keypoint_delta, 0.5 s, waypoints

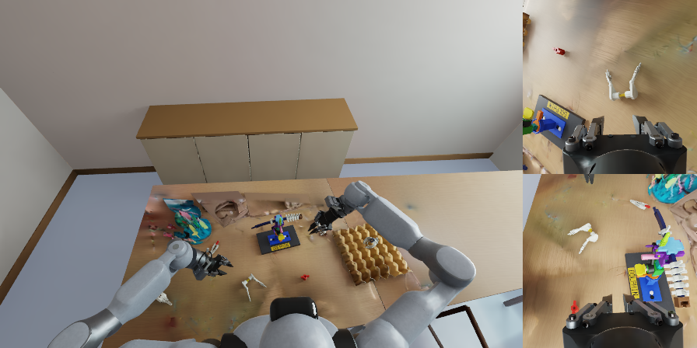R 200 1024 541, -53 85 -7, -19 -3 98, 16. L -168 1106 404, 49 87 12, -70 47 -54, 42. Camera 1290, -2 75 66, 100 2 0

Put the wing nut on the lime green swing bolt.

R657549382481493516484487525 L604524514472507514505507445
